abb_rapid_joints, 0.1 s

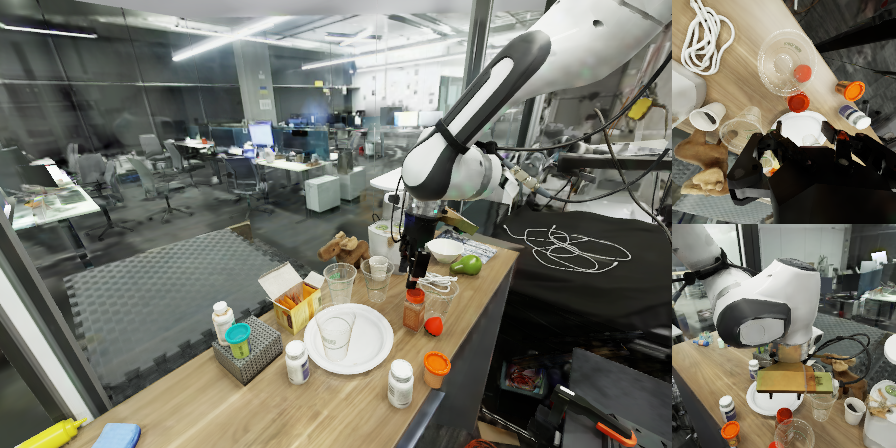R joints -39 21 22 -128 6 149 -67, 536 -126 149, 7 17 -98, -69 72 7, 66. Camera 267 383 541, 64 -66 -40, -73 -68 -5
MoveAbsJ [-38.7,21.3,22.2,-128.3,5.6,148.8,-66.9], vmax, fine, tool0;
g_MoveTo 66.1;

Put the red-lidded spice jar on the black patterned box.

MoveAbsJ [-42.2,19.6,23.7,-131.4,4.9,150.3,-78.1], vmax, fine, tool0;
g_MoveTo 66.0;
